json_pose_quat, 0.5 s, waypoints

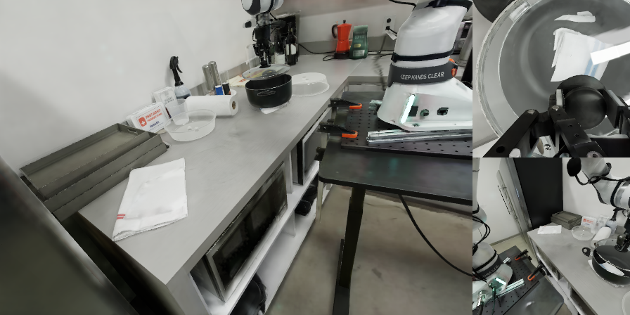R 563 -421 211, -1 1 -100, -90 43 1, 46. Camera 113 729 472, 46 -71 -54, -88 -43 -18
{"arm": {"position": [0.563, -0.421, 0.211], "rotation": [0.001, 0.533, -0.846, -0.005], "gripper": 0.046}}

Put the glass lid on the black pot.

{"arm": {"position": [0.557, -0.416, 0.178], "rotation": [0.016, 0.532, -0.846, 0.000], "gripper": 0.006}}
